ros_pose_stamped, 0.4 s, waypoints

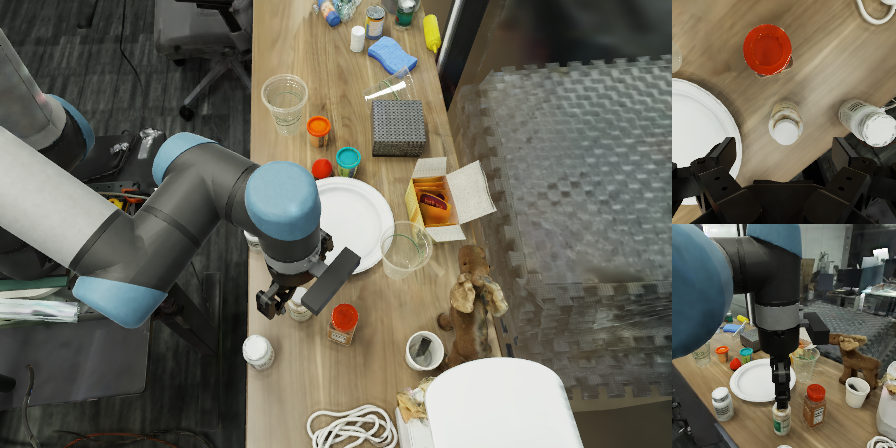R 511 -168 134, 1 0 -100, -68 -74 0, 85. Camera 535 -404 827, 6 44 -89, 100 -7 3
pose: {position: {x: 0.5111, y: -0.1680, z: 0.1336}, orientation: {x: 0.932, y: -0.364, z: 0.004, w: 0.000}}
gripper: {position: 0.0849}

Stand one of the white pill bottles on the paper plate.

pose: {position: {x: 0.5105, y: -0.1696, z: 0.0665}, orientation: {x: 0.932, y: -0.364, z: 0.001, w: 0.000}}
